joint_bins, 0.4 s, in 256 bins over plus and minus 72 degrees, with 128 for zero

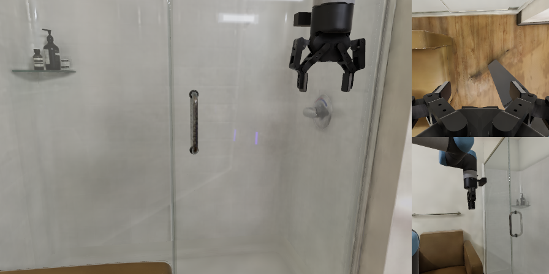R joints -203 -116 116 -89 -91 17, 328 2 411, -2 -1 -100, -65 -76 2, 85. Camera 92 592 444, 68 -70 -23, -71 -70 2

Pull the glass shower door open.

135 133 133 104 125 132 255
